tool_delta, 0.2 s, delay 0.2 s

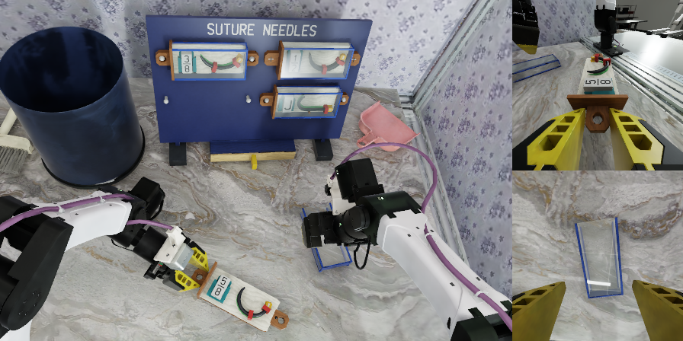R 242 761 315, -3 97 24, 99 0 13, 85. L -27 783 225, 84 34 -42, -44 0 -90, 28. Camera 841, 9 85 51, 99 -11 0

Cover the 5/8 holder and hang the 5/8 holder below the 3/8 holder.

R515505502502508488501 L500500500500500500486
